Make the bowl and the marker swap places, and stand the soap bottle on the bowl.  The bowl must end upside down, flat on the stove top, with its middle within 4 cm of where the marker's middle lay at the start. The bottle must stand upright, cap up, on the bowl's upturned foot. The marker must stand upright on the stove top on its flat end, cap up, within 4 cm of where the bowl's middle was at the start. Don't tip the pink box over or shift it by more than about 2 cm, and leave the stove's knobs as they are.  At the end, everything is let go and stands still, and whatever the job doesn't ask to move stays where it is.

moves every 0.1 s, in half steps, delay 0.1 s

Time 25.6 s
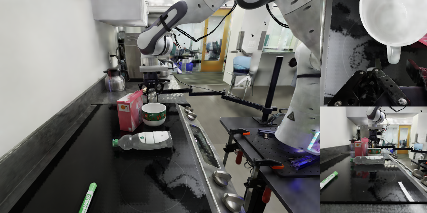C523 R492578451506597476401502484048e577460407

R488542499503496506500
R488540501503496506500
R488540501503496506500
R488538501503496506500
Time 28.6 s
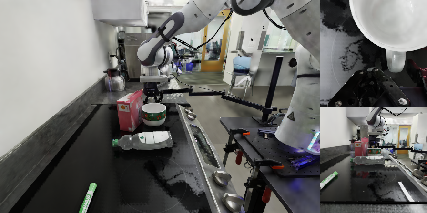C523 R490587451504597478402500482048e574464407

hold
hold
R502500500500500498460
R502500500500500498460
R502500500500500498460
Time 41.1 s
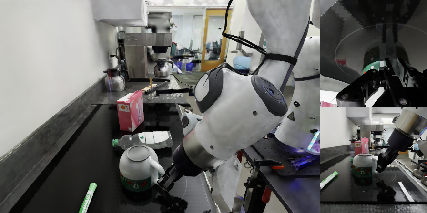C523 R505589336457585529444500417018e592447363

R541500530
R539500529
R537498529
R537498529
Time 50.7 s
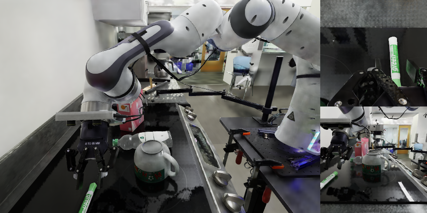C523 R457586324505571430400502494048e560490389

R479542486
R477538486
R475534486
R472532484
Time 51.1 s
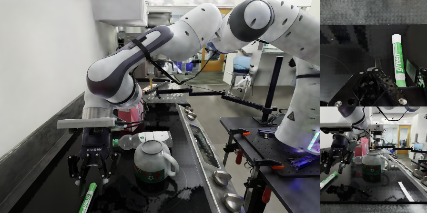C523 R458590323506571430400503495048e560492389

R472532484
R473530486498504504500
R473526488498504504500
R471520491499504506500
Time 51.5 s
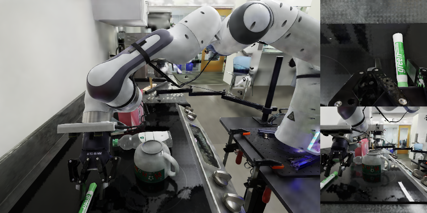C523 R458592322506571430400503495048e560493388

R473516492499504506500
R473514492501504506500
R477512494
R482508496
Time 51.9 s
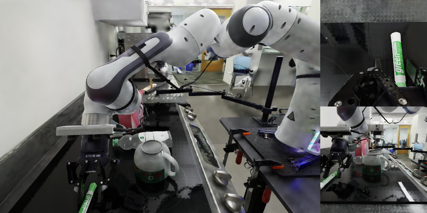C523 R456594322504571430400501496048e559495387

R488504499
R492500501
R496498502
R500496502
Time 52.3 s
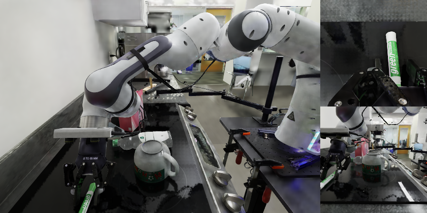C523 R454594321502571429400500497048e559498386

R504498502
R504498502
R506500501
R506500501
R506500501
R506500501
R506500501
R506500501
R506500501
R504498502
R504498502
R502496502
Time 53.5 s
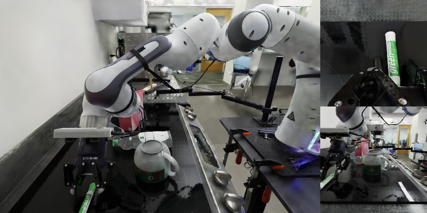C523 R454594321502571430400500497048e559497386

R502496502
R502496502
R502496502
hold
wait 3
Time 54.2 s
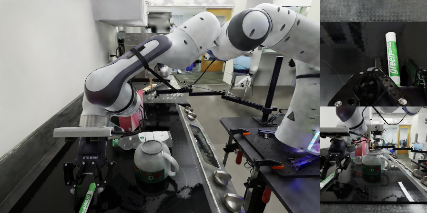C523 R454594321502571430400500497048e559497386

hold
hold
R500500500498500498460
R500500500498500498460
R500500500498500498460
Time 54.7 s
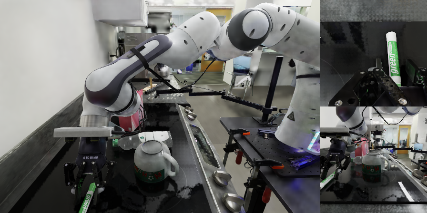C523 R454594321502571430400500497036e559497386

R500500500498500498463
R500500500498500498472
R500500498498500498481
R500500498498498500483
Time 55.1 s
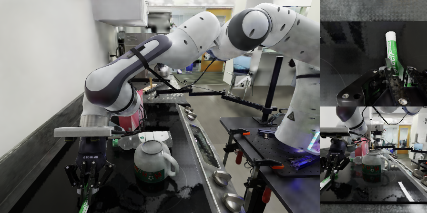C523 R454594322503571430400501497016e559497387

R500500498498498500483
R498500498498500500483
R496500498
R496500498
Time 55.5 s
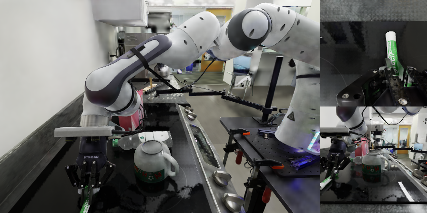C523 R455594322503571430400501496016e559496387

R496500496
R496500496
R498454500
R498408504
R508372525508496501490
R520348546518494500490
R541352575532490499490
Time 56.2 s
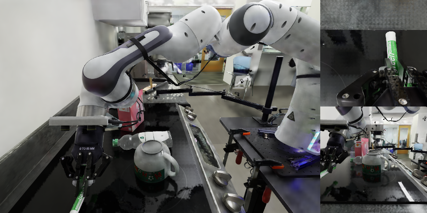C523 R452581323503571430400499495016e561490388

R557368597542488500490
R569392616548488500490
R576410630552488501490
R576434624550488501490
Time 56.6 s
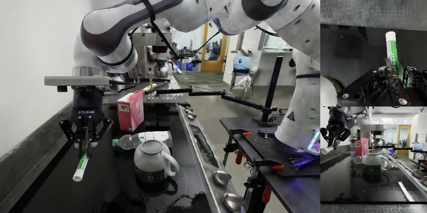C523 R456562337506583445401499487016e566474389

R570450612547490504490
R565462596543490504490
R563470591541490504490
R563472591541488506490
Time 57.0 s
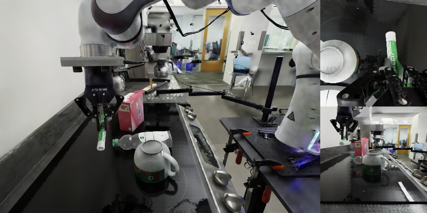C523 R463555353507593464402500481016e573462388

R558474585539490507490
R556474587539490508490
R554476587539488510490
R549478580535490513490
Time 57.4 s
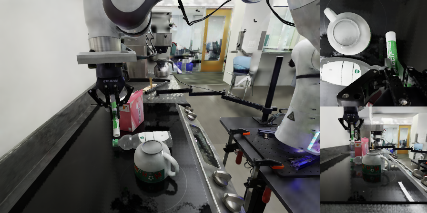C523 R469552366507598483403503475016e579454387

R547482580535488515490
R548484584536488517490
R545486576532488517490
R547488578532488517490
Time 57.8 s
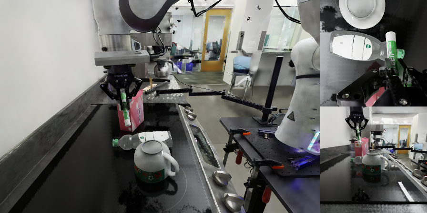C523 R473551379503600501405503470016e585448386

R549490580534488519490
R547492572532488517490
R549496572532486517490
R549498574530486519490
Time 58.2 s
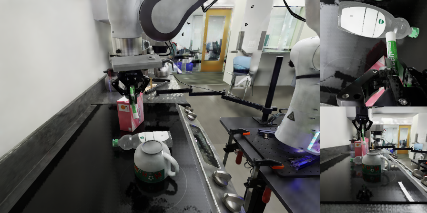C523 R478551392497598518407504465016e591443386

R547500570528486520490
R549504572528486520490
R549508572528486520490
R549510570526486520490
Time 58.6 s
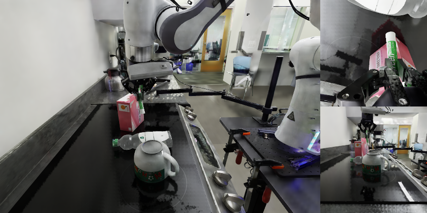C523 R482553405488593535409504460016e596440386

R548518566524484520490
R548524564524484520490
R548530562522484520490
R539520537513488515490
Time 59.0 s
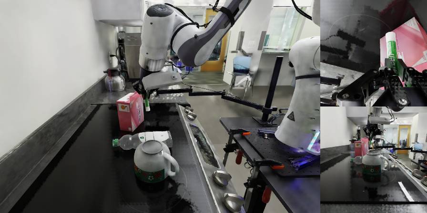C523 R487557419479585549411504455016e599438387

R537530529511488513490
R531536529511488515490
R529546531513486515490
R526544522507488511490
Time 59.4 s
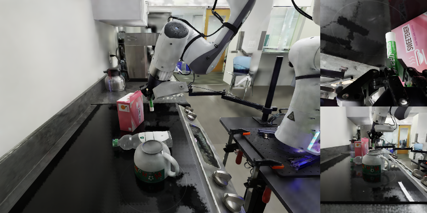C523 R492562428471578556413503451016e598438388

R519552508505490510490
R510550497503492508490
R505548491503492508490
R505546488501492506490
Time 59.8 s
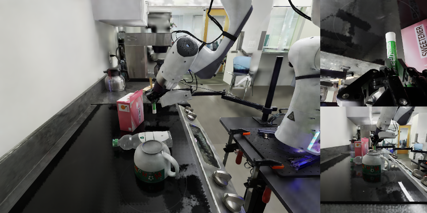C523 R494568432467573560414502449016e596440388

R503540490498494504490
R501532490498494502490
R499526490498494502490
R495522488498494504490
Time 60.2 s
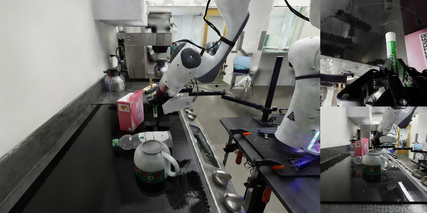C523 R496573432465571561414502449016e593442387

R495522488498494504490
R495524490498494502490
R495520488498494502490
R495514488496494500490
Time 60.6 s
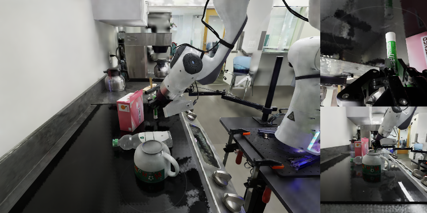C523 R496576433464570562415502448016e591443387

R495508486496494500490
R495506486496494500490
R495504484496494500490
R497506484496494500490
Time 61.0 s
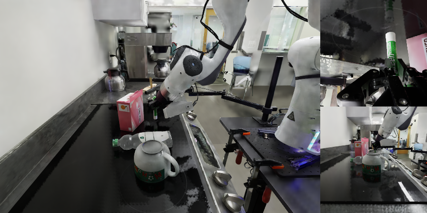C523 R495576433463570561415502447016e590443387

R497506486
R499504492
R500502496
hold
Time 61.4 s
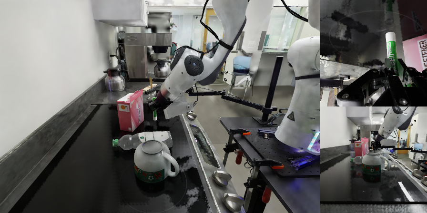C523 R495577431462571560416501446016e590444386

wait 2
R500504500
R500508500
R500512500
R500516500
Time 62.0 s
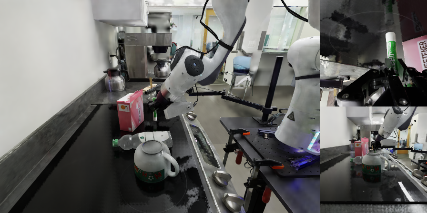C523 R495577431462571560416501445016e590444386

R498516500
R498516500
R498516500
R498516500
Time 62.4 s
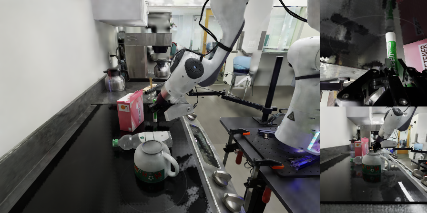C523 R495580431462571560416501445016e589445386

R498514500
R496514498
R496512498
R500500500
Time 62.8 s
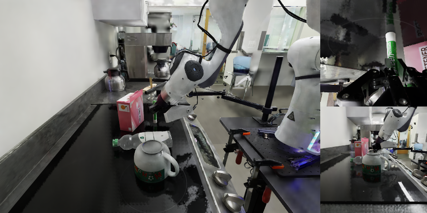C523 R495581431462570560416501445016e588446385

R500500500
hold
hold
R500500500500500500532
R500500500500500500532
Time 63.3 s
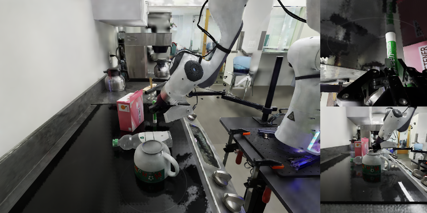C523 R495581431461570560416500445016e588446385

R500500500500500500531
R500500500500500500524
R500500500500500500515
R500500500500500500506
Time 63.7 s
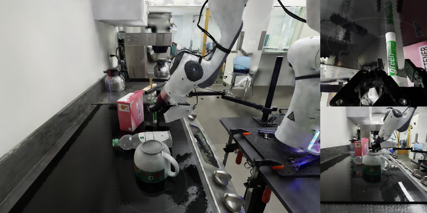C523 R495581431461570560416500445048e588446385

hold
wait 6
R518468472
R535436447
R541402426493492495500
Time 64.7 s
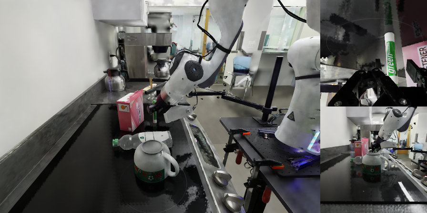C523 R494580429461571559417499445048e590444385

R547378417489486489500
R537374422484476483540
R526386429478468478540
R514408434476464474537
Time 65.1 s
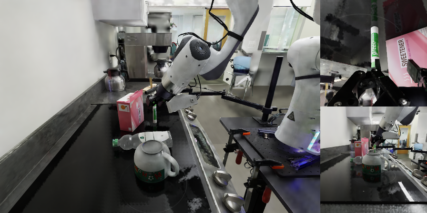C523 R494564417459577550422499437059e601437387

R505426439473460472528
R495442444475460470520
R489452445475458468511
R485460443477456468500
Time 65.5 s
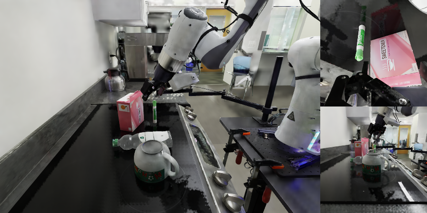C523 R492553409463587532434500424088e609433389

R477460444477456468500
R473464446481456466500
R469466447483456465500
R463476445485456463500
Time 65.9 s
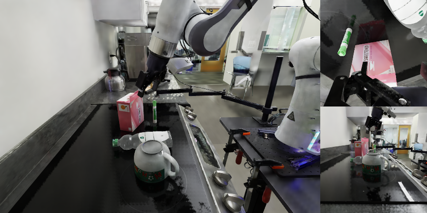C523 R487547401472595515451500413088e609433388

R457486444484456461500
R451498442484458461500
R444506441484458461500
R440520439486458459500
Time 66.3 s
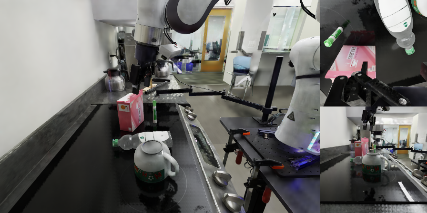C523 R482543394487599505470501405088e602436387

R438530437488458459500
R438548439488458459500
R438562441490458459500
R447580451490458459500
